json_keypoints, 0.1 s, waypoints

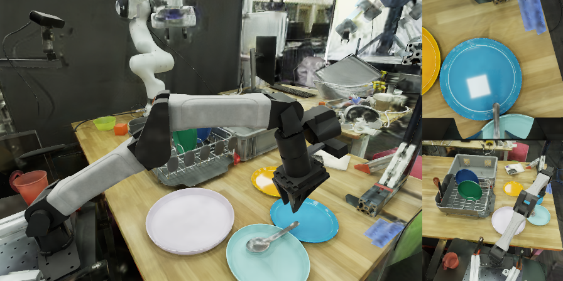R 478 -262 100, 34 -10 -93, -25 -97 1, 30. Camera 75 -520 487, 52 74 -42, 81 -58 -4
{"arm": {"points": [436.7, -250.1, 211.7, 484.2, -237.7, 99.4, 471.6, -285.9, 99.8]}}

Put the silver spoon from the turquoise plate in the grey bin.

{"arm": {"points": [430.3, -256.8, 212.3, 476.2, -243.4, 99.5, 463.9, -291.7, 99.7]}}
